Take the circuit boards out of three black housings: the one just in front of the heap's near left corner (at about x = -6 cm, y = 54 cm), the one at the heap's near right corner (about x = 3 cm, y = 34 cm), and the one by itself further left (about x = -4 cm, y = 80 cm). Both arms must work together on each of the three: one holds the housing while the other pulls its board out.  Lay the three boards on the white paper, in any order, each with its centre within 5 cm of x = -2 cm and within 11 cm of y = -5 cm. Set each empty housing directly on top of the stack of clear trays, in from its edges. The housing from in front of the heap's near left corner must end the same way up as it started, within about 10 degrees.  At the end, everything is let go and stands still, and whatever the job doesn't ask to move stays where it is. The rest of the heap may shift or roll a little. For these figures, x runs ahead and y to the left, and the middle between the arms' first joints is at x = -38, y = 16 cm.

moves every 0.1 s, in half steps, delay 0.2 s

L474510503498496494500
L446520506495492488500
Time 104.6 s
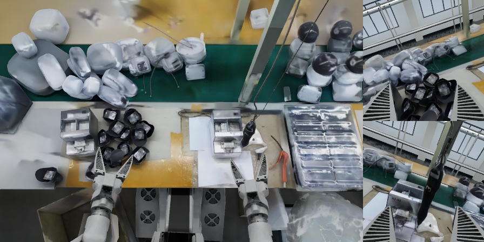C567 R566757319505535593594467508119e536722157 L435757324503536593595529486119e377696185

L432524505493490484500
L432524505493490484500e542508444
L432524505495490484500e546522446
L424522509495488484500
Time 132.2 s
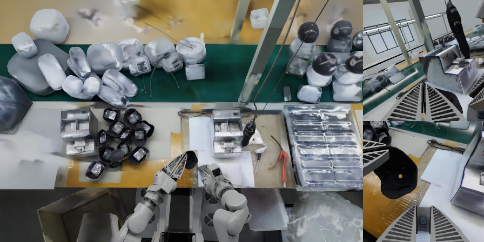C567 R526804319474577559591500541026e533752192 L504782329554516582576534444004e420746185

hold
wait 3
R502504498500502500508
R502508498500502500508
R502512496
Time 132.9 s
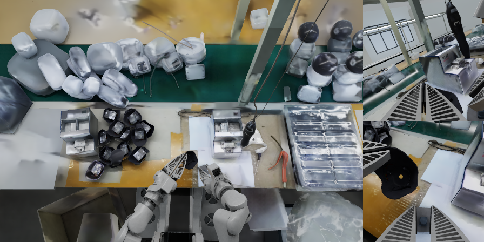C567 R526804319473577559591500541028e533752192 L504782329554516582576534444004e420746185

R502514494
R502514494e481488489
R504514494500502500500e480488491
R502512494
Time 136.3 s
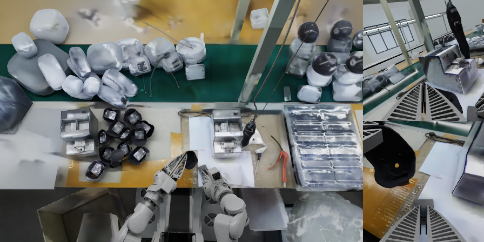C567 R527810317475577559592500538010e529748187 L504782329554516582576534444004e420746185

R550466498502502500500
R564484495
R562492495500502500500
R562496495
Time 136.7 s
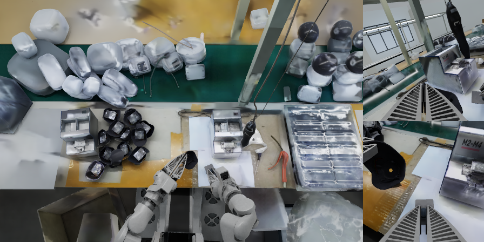C567 R536803316476577560593500537010e534750189 L504782329554516582576534444004e420746185

R560498495
R560496495502502500500 L506498502490500494497
R560498493 L510496506477500487497
R560502491e546508500 L512494507473500483497
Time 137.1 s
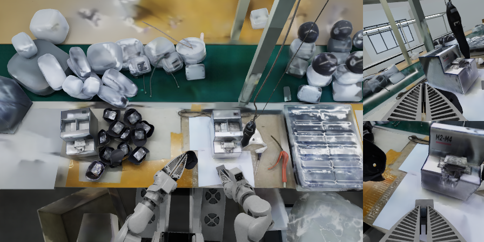C567 R549802315477577560594500535010e539752190 L505783329555517582576533443004e421746185

R560504491e556508500 L512492509475498485497
R544504494 L506492508486498491497
R534510496498502498500 L506490508488500491497
R536514496 L508494508484500491497
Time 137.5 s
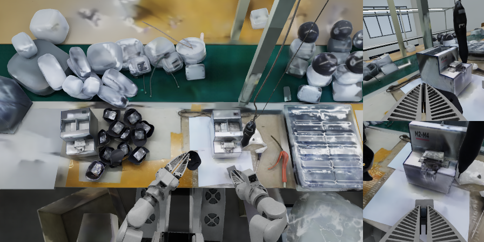C567 R560802314477576561594500535010e546754190 L507782330556525579578515439004e425747185

R534514498e532500493 L505492512486498491497
R518508501e536496488 L504492508494498494497
R520514497 L504494506494500494497
R516518497 L504496504492500494497
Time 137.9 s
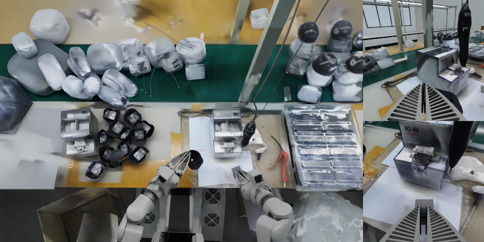C567 R566804314477576561594501534010e549754190 L508782330558529576579505439004e428748186

R514518499 L502494506494500494497
R512516499e512496489 L502494506494500496497
R510512500e515494487 L500496506496500498497
R512512495 L502494506496500496497
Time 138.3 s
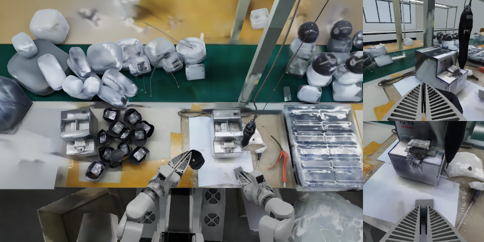C567 R568807313478577560594500534010e551754190 L509781331559531574579498438004e430749187

R510510498500502498500 L504496504
R510510500 L502496504498500498497
R508510500 L502496504496500498497
R506506500e512496493 L502494504
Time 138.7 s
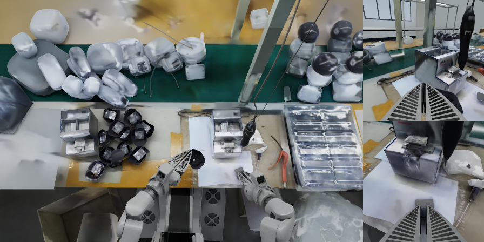C567 R570809313479577561594500534010e553753189 L510781331560533573579495438004e431750188

R504502500e512496493 L502494504
R508504496
R504502498
R504500498
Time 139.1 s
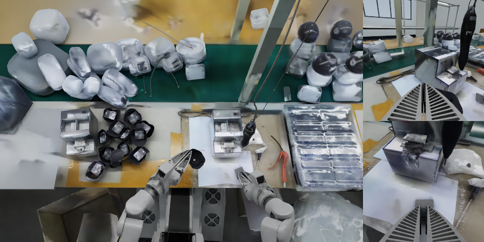C567 R570810314479577561594500534010e554753188 L510781331560534573579494439004e431750189

R504500498
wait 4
R500498500500500500540
R502498498500500500540
R502496496500500500540
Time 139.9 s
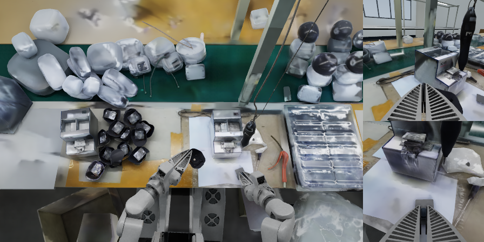C567 R571810313479577561594500533018e554753188 L510780332560533573579494438004e431750189

R500496496500500500540
R495470472504498502540
R494444450506498502525
R464452464512494505510e471462439
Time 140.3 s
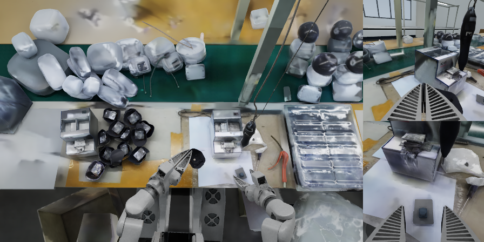C567 R571808312479576561594499533082e553752186 L510781332560533573579494438004e431750189

R437468489518492507500e456462448
R436476499518492505500
R428476501518492507500
R432474503520492507500
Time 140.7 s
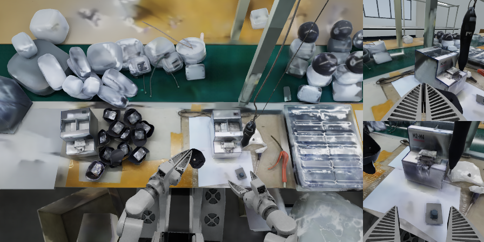C567 R564799308474569568593498537099e547745176 L510781332560533573579494438004e431750189

R432476501518492507500
R432478501518492507500
R432478501520492507500
R432478501518492505500e498464466
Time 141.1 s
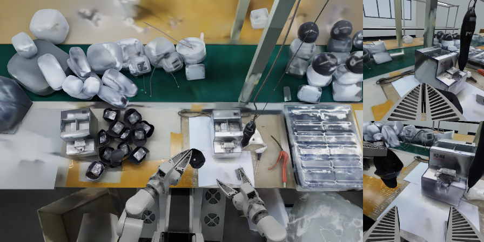C567 R550793309467557575591497542099e539739170 L510781332560533573579494438004e431750189

R432478501518492505500e511468467
R430480501518492505500
R430480503518492507500
R435486515518492507500
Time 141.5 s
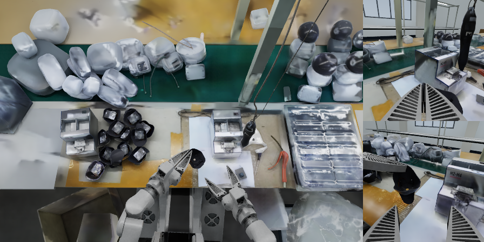C567 R536788310461545580588494546099e537733164 L510781332560533573579494438004e431750189

R439494527516494505500e510514508
R452502538510496502500e513526517
R464510540
R474510537
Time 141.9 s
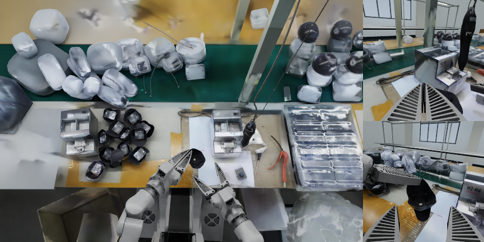C567 R524786314456534583587492549099e536732164 L510781332560533573579494438004e431750189

R485504523
R489504519
R487508521
R487508521
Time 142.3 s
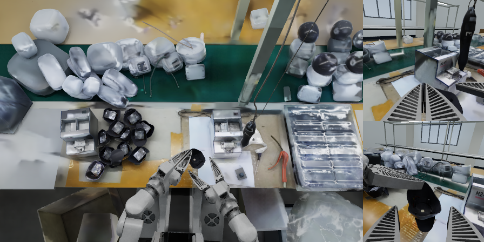C567 R520787319455533583586492550099e537737168 L510781332560533573579494438004e431750189

R489506519
R491504514
R491504512e508508508
R491504512e508508506
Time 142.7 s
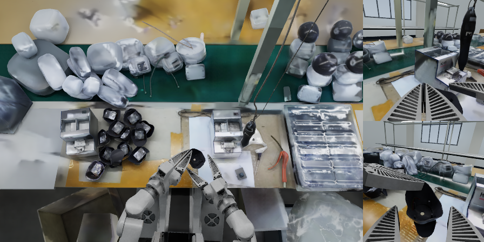C567 R518789323455533583586491550099e537739171 L510781332560533573579494438004e431750189

R490504510
R490502510
R492502506
R494502504
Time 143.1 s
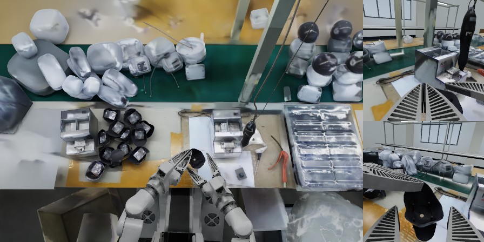C567 R517789325455533583586491550099e538740172 L510781332560533573579494438004e431750189

R494502502
R494502500
R496502500
R496500500
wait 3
R500500500500500500464
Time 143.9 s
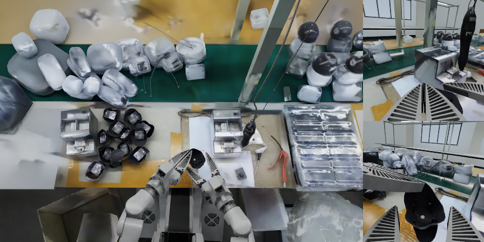C567 R516790325455533583586492550099e537741173 L510781332560533573579494438004e431750189

R500500500500500500464
R498500500500500500484
R498500500500500500488
R498500500500500500488
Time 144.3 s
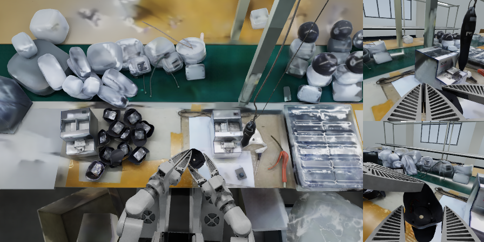C567 R516790326455533583586491550076e537741173 L510781332560533573579494438004e431750189

R498500500500500500488
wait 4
L500498498500500498528
L498498498500500498528
L496498496500500500519
L494498494
L479482479
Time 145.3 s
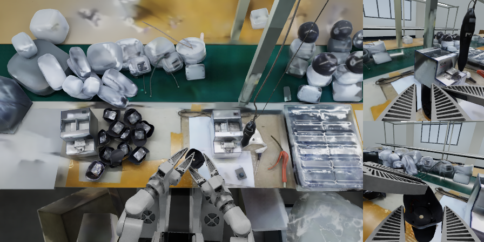C567 R516790326455533583586491550076e537741173 L510780332560533573578493438028e431750188

L464468464
R526490489498502500490 L460462458496504500500
R553482478494506500490 L458464460492508498500
R565480471494508500490 L471476477488516497500
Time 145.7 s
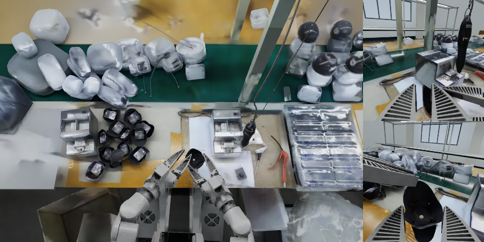C567 R517789325455533583586491550076e537740172 L506775327561533572578493438029e429748185

R563482471494506502490 L485488489484522495500
R563484473492506502490 L490486500484524495500
R565484475492506500490 L490484504484524495500
R567484479494506500490 L488484509484524495500
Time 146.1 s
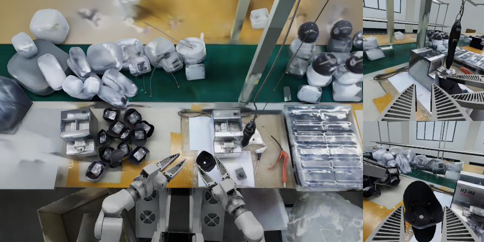C567 R529785321459536584589494546076e538738169 L501771322570538560569483430029e423749190

R567488483494508500490 L488486509484524495500
R568490489494508500490 L488488509484524495500
R568492493494506500490e526508503 L486490511486524495500e422486602
R570492499494506500490e532514509 L484490511486522497500e418474596
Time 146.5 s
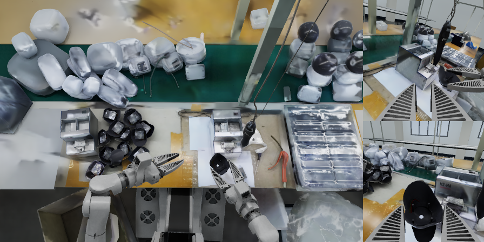C567 R544783317464540584591496541076e540737168 L499769321582540541554470421029e413754210

R568494501494506500490 L477498513484522499500
R566492503496506500490 L480492511484524497500
R568492503496506500490 L482490511484524497500
R570496503496506500490 L484490511482526495500e438438599
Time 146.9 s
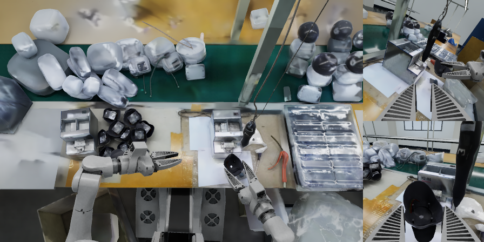C567 R558782316468544584593498537076e545740170 L498767321590540520538457418029e400750229

R568496505494506500490 L485490513480528495500e441426607
R568496507494506500490 L477494523482524501500
R568496509496506500490 L485482523482520499500
R571496511496506500490 L499478526486510505500
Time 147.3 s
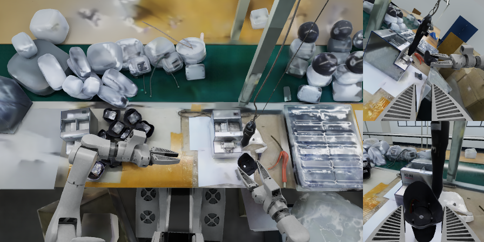C567 R573781317472547584595499532076e551744174 L497765320593536495518443420029e391740248

R571496513494506500490 L501480530491498512500
R569496517494506500490 L513482523488496511500e496462546
R567498519496506500490 L521486517488498511500e498462548
R569498521496506500490 L511492532497496514500
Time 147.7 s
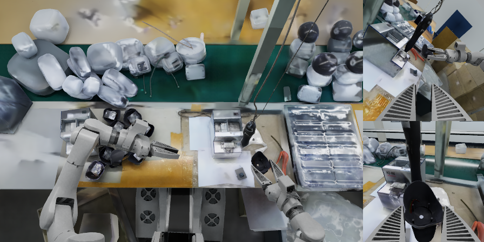C567 R587781318476551583596501527076e559748180 L498762323591538485515434426029e389731263

R569498521494506500490 L515490533501496514500
R567496525494506500490 L518496539507496518500
R567496527496506500490 L512500550515496519500
R567498529496506500490 L506500556519496519500
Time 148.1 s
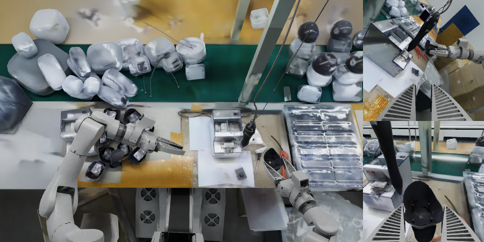C567 R601782322480554581597502523076e569751188 L502761327588546485522433429029e390724272

R567498531496506500490 L510500550517496519500e500446542
R568498533496506500490 L508498552515496519500e502442544
R568498533496506500490 L505496562517496519500
R568498533496506500490 L509494560519496519500
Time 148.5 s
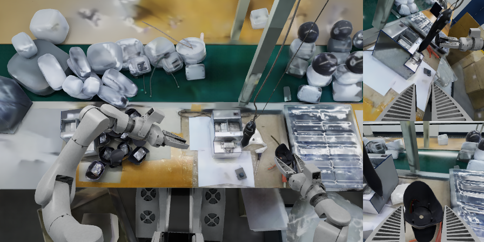C567 R615783327483558580598503518076e578752197 L506763335580559491532444424029e390715280

R568498535494506500490 L514494549517496519500
R568500535494506500490 L512494552517496519500
R566500535496506498490 L510494556517498517500
R566500535496506498490 L512494554517498517500
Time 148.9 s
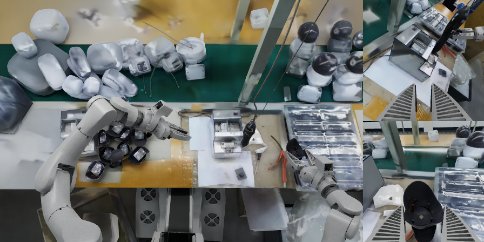C567 R628784333487561578599505513075e587751206 L508764345571570500541458419029e393706289

R566500535494508500490 L514496553517496519500
R568498535494508500490 L514494551517496517500
R570498535496506498490 L514492551517498517500
R543496522 L509494530508498510500e519458521
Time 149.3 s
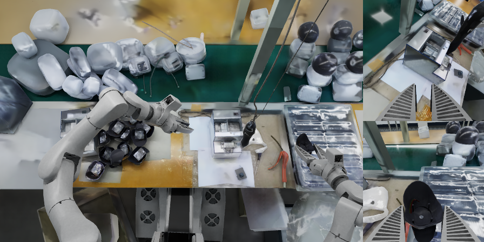C567 R641786340490564576600505508075e595748216 L510765354561579509548473416029e399699296

R533498521498504500490 L505488514
R535508522 L497488516
R541508522498504500490 L498496508
R525500515 L500498504e494466502
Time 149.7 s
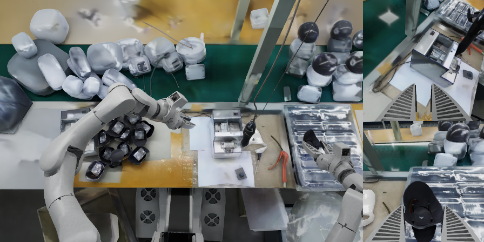C567 R650787344493566575600506504075e599745223 L512765359556582514550480415029e402692300

R519502511500502498490 L500498504e492458502
R517508511 L495484520
R519508511498502498490
R517506511 L498508494
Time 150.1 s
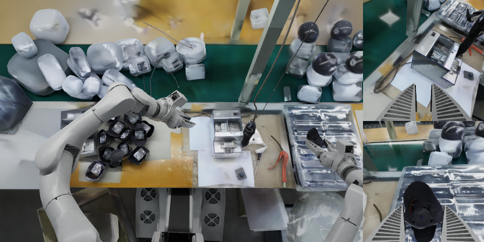C567 R654789347494567574600506503075e601744228 L512764360556581515550480416029e401688300

R514504509 L498506496e496458500
R512502507500502500490 Le496452502
R512502505 L499482516
R512502505
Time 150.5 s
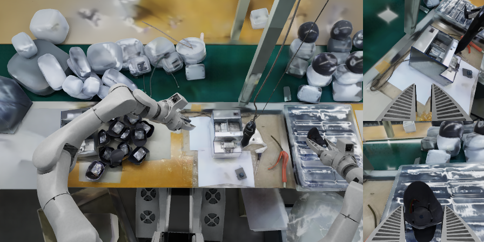C567 R657792348495568573600506502075e601743230 L512766359556582513550480416029e401686300

R510502506500502498490 L500508492
R510502506 L500508494e500466502
R506502504 Le500466500
R504502502 L498486510
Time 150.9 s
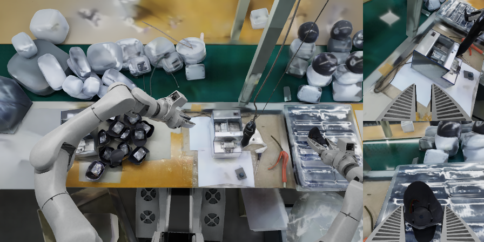C567 R658792349495568573600506501075e602743232 L512766359556582514550480416029e401683300

L500500498
L500508494
L500508494
hold
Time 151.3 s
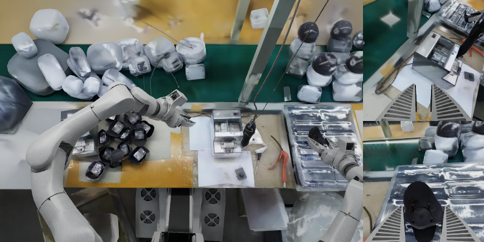C567 R658792350495568573600506501075e602743232 L512764360556581515550481416029e401680300

hold
hold
hold
hold
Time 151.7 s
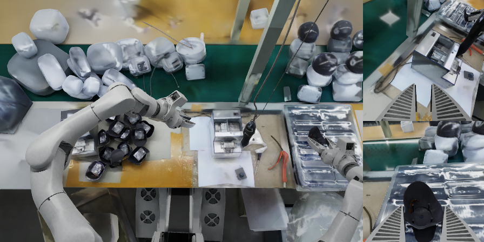C567 R658792350496568573600506501075e602743232 L512765359556581514550480416029e401679300

R504500498498500500523
R504498498498500500523
R502496496500500500516
R498494496
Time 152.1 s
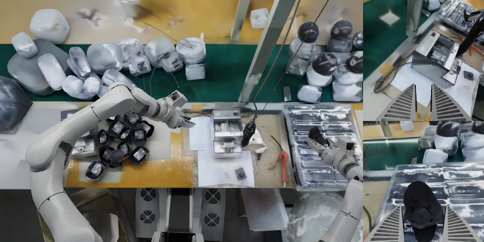C567 R659793349496568573600506500088e602742232 L512765359556581514550480416029e401679300

R499476474
R502460452
R499450432
R496444420
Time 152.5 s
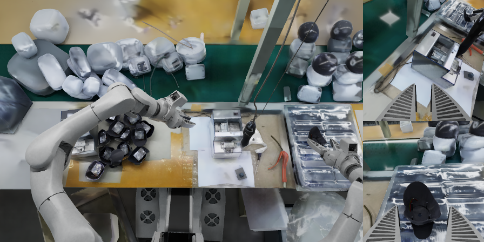C567 R660789346497568573600505500097e603742229 L512765359556581514550480416029e401679300

R494470448
R491498480
R492500496
R494496500
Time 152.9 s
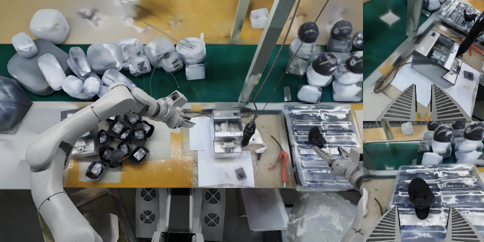C567 R660781335497568573600505500097e604741221 L512765359556581514550480416029e401679300

hold
hold
hold
hold
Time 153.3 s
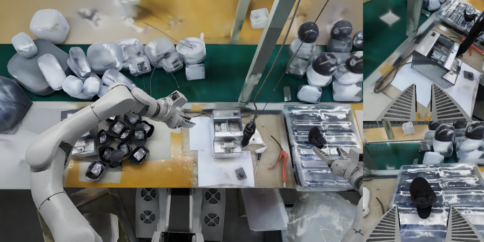C567 R660781335496568573600506501097e604741220 L512765359556581514550480416029e401679300

hold
R470500493502496496500
R441498487502492492500
R433506481502490492500
R435506479502490492500
R435506479502492490500
R437504479502492490500
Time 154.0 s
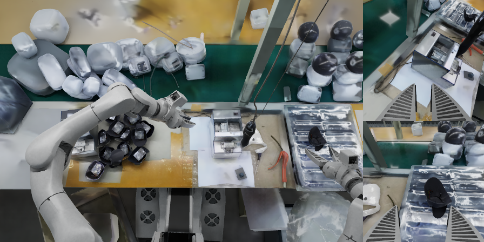C567 R648780333494567574600501507097e599744213 L512765359556581514550480416029e401679300

R435504477502492490500
R435504479504490490500
R435504481504490492500
R435506481502490492500
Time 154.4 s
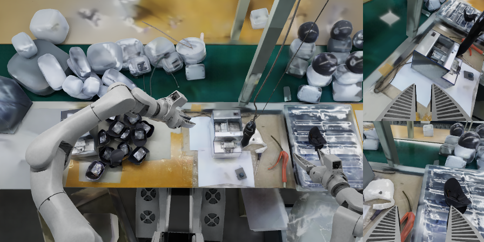C567 R634780329493566575599495514097e593747204 L512765359556581514550480416029e401679300

R431506481502490490500
R433504481502490490500
R431504481502490492500
R429504481504490490500
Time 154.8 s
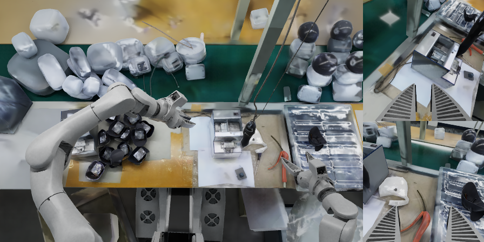C567 R621780326492565575597488521097e586748196 L512765359556581514550480416029e401679300

R431502481504490490500
R431502481502490492500
R431502481502490492500
R433502483504492492500
